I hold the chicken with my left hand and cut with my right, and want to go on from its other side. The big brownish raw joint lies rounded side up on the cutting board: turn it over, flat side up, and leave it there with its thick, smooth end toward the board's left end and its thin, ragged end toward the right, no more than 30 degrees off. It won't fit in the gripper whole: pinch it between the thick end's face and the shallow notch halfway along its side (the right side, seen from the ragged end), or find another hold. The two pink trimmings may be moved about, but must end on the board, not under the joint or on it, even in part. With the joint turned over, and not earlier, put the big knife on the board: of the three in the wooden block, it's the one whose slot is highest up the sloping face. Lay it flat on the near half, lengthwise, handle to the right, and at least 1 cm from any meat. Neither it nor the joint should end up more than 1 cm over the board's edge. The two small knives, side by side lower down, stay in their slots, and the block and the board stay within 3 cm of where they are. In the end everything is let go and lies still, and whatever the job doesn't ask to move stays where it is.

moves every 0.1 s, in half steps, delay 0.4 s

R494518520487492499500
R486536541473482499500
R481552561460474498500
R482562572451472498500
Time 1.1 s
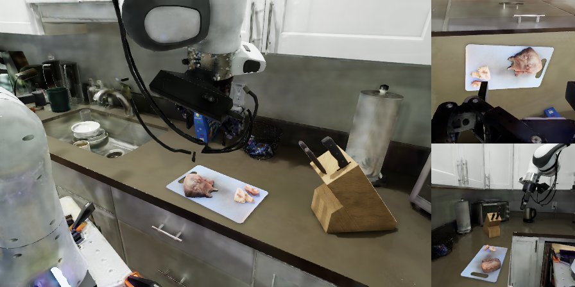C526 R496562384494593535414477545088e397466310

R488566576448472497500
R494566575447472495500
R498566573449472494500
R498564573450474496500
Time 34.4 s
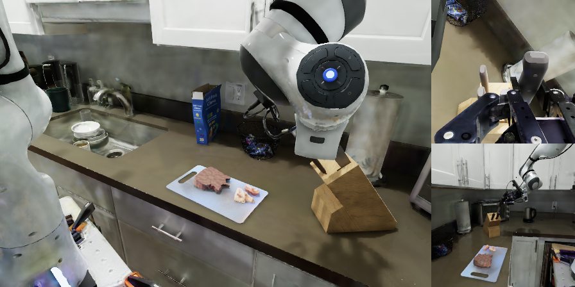C526 R559553392535546581575434505025e436460344

R448492501506460469490
R457506502507456466490
R461514502506454464490
R467518504506454464490
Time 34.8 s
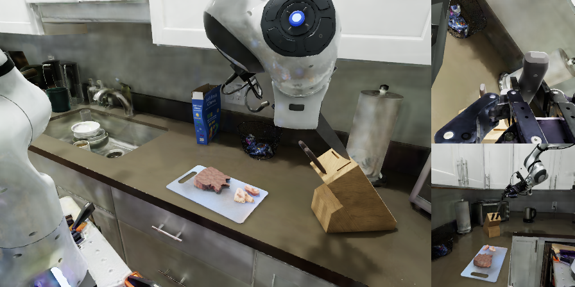C526 R549540392534545583571430508025e421457341

R471518504505454463490
R476514504505454463490
R477514502507454462490
R478512501507452462490
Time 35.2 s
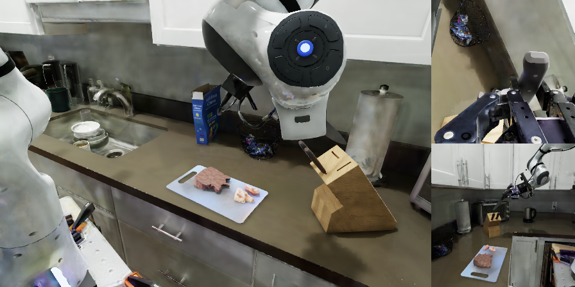C526 R544541392527538588557420517025e422457340

R478514499507452462490
R479514496506452464490
R478514495506454464490
R477514493506454464490
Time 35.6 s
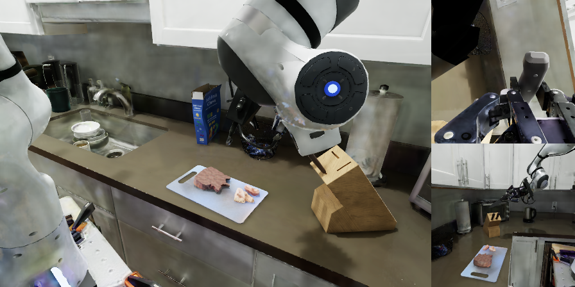C526 R541544394514532594534409525025e430458340

R474514492508454464490
R474512492508452464490
R474512490508452464490
R474512490508452464490
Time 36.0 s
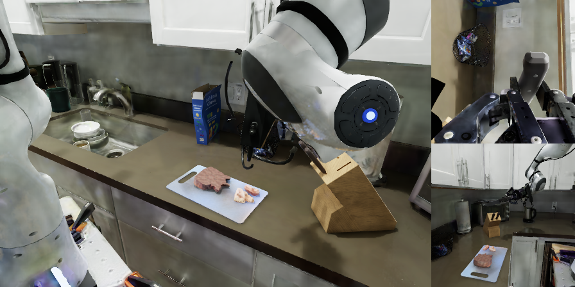C526 R539547396501528596509405528025e439460341

R475512487508454464490
R473514488508454464490
R473514488506452464490
R472512491506452464490
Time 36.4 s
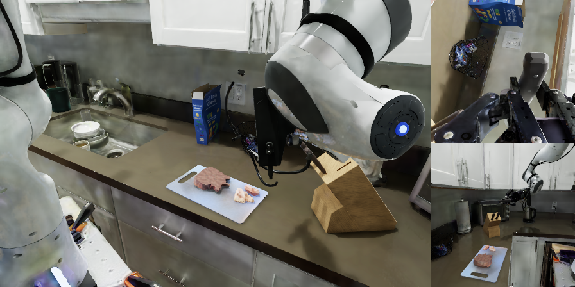C526 R536550397486528595485405526025e447463343

R472512491506452464490
R472514491507452466490
R469516490507452466490
R465528491507452466490
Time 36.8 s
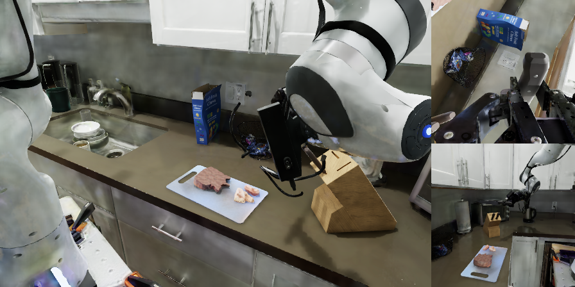C526 R534553397473530592461410518025e453466344

R461540496507452466490
R454556501507452466490
R451570504504454465490
R462554499503466477490
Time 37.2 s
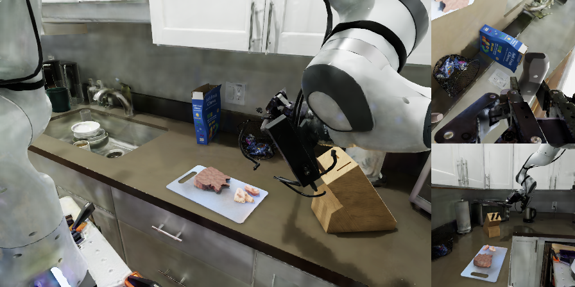C526 R532557398462535586442419506025e458469346

R465560500502468475490
R464566498503466472490
R469554494500472476490
R464562498502470475490
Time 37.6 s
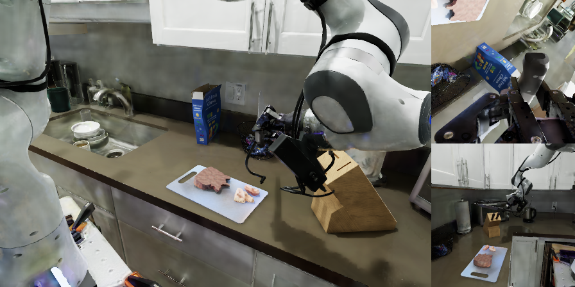C526 R527565401451540578428431490025e461471348

R458568499502468471490
R461556496501472478490
R455562498500470476490
R453568499500468471490
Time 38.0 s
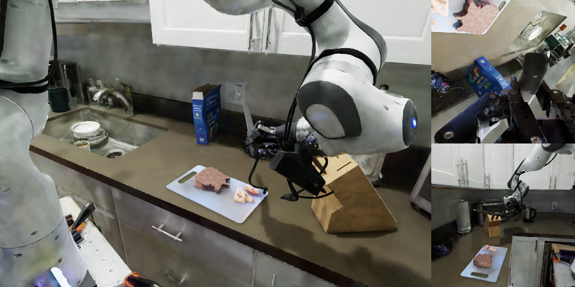C526 R524574403446545571422441479025e464473351

R461554496501472478490
R457560497502470475490
R455568498503468472490
R462556493501472478490
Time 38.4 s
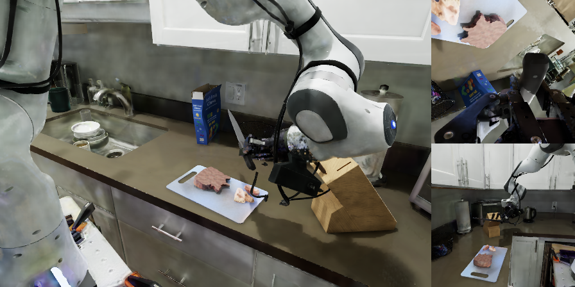C526 R520584405444552564418452467025e465474353

R456562495502470475490
R456568495502466471490
R462554493501472478490
R458560495500470476490
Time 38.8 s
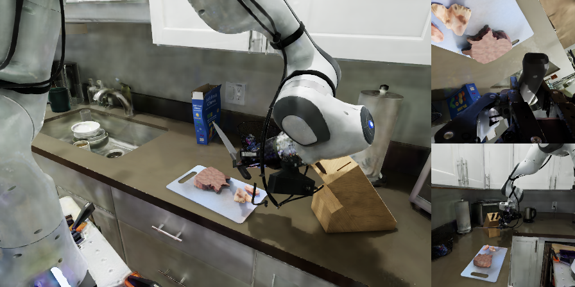C526 R516594408443559558418464456025e465475356

R460564494501468473490
R465552491501472478490
R469552490501472478490
R475550487501472478490
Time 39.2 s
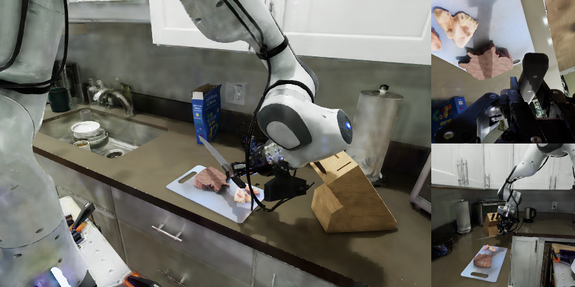C526 R512604410444566551420476445025e465476359

R477548484501472478490
R479534483502478484490
R483530481501480487490
R487524482500482489490
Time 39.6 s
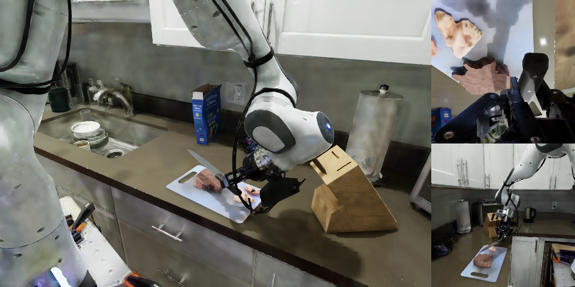C526 R508613412447572545425486435025e465477362

R489522481500484489490
R487520482500484489490
R486520482500484491490
R486518482499486492490
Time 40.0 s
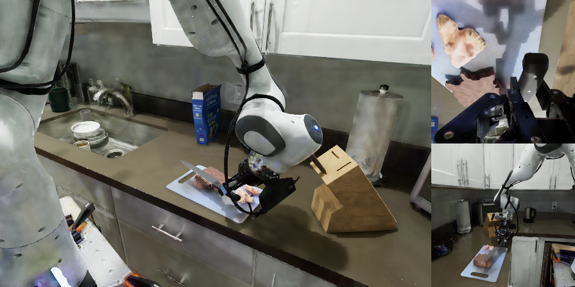C526 R507619412450576541431494428025e465478364

R486518482499486492490
R488514483499488494490e504498485
R486508484498490496490e503496483
R488502483499492498490
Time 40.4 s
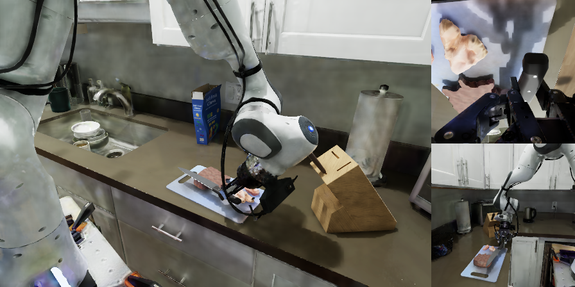C526 R507623412452579539435498424025e466479365

R489498481
R490496478
R488496479
R489496481
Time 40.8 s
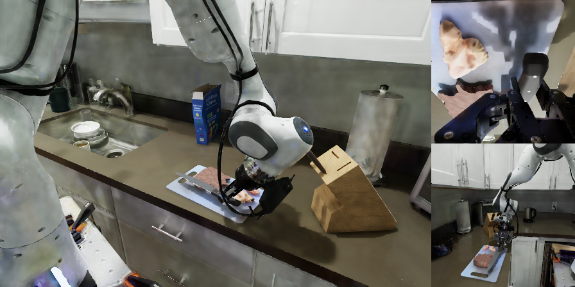C526 R507625413454581537438500422025e467479365

R491494484
R493492490
R495490494
R495490498
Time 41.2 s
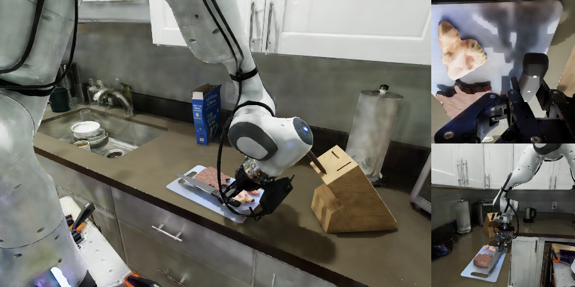C526 R507626412454581536438500421025e467479365

R496490500
R496492502
R498494501
hold
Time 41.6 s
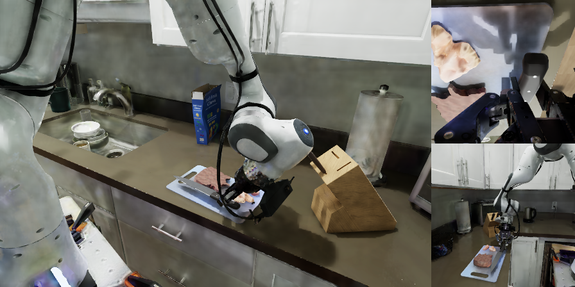C526 R506626410453581536439500421025e467479364

hold
hold
hold
R504518500498496501490
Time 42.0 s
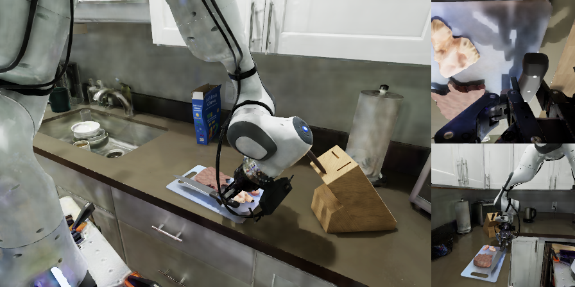C526 R506625410453581536440500420025e466478363

R508536499498492501490
R509546500498492501490
R510554502
R513548505e537534503
R516538506e530528500
R518528507501500497517
R518520507501500497517
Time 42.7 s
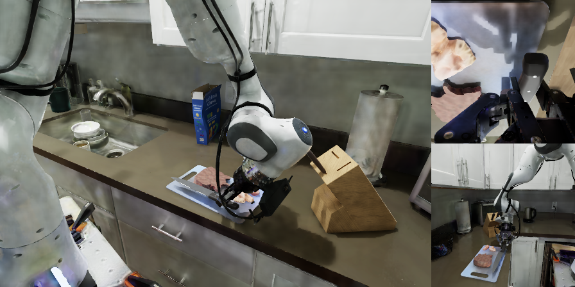C526 R505627409452581534442499419025e467479364

R518518507501502497517
R517518508499500498510
R513518505
R508516503
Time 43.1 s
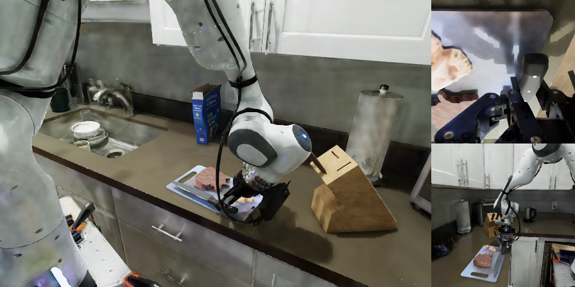C526 R504630409451581533443499418028e469481364

R505512502
R503506501
hold
hold
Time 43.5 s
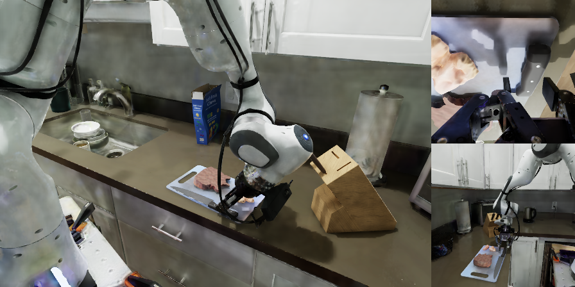C526 R506631410452581533443500418042e471482364

R499494498
R497496499
R496466500
R493436503
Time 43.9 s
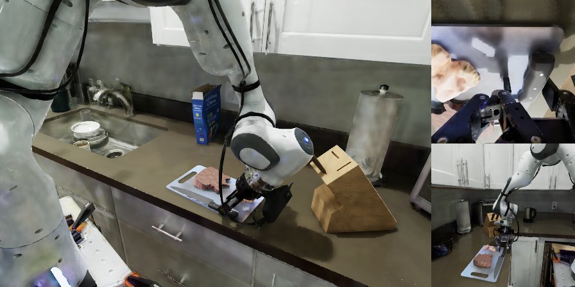C526 R507633410452581533443500418042e472483364

R484404509500502500509
R471380513500500500509
R451366518501500502516
R436364520499500503509
R441398511499500503507
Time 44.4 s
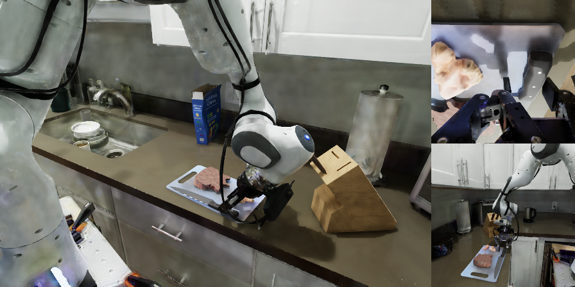C526 R508630410453582533443500418042e470482364

R451434502
R462466493
R469484490
R474492492
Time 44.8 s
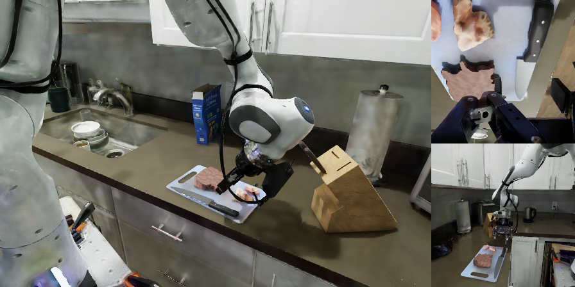C526 R506614414454582534442501418060e462474361

R482490495
R490488498
R497490499
R500492500
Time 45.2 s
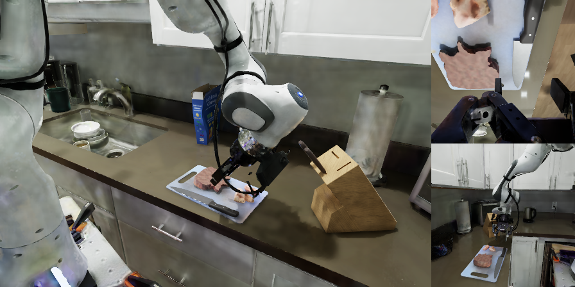C526 R502609415453582534442501418059e456470360

hold
hold
hold
hold
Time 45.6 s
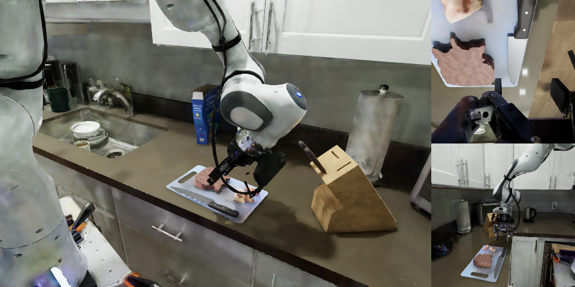C526 R501608414452581533442500418059e455469360

hold
hold
hold
hold
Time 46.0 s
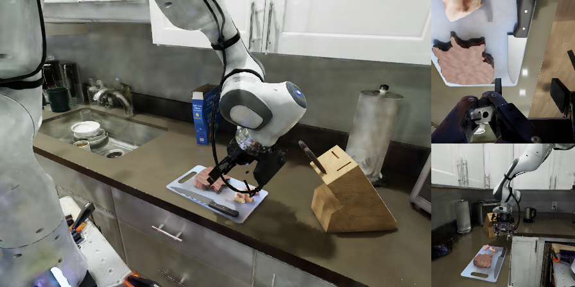C526 R500608414452581533442500418059e454469360

hold
hold
hold
hold
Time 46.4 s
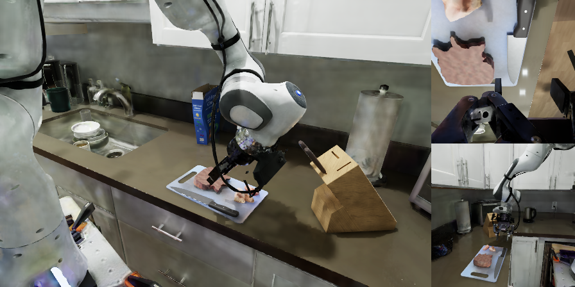C526 R500608414452581533442500418059e454469360

hold
hold
hold
hold
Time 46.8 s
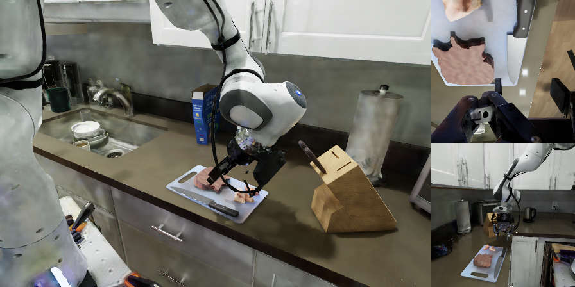C526 R500608414452581533442500418059e454469360

hold
hold
hold
hold
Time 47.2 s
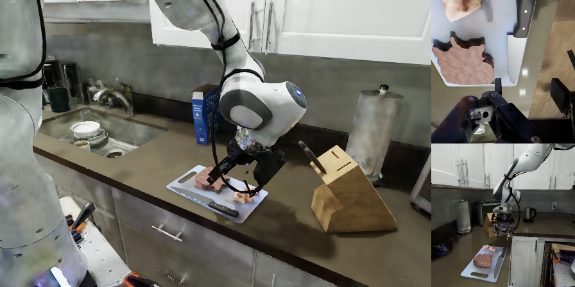C526 R500608414452581533442500418059e454469360

done
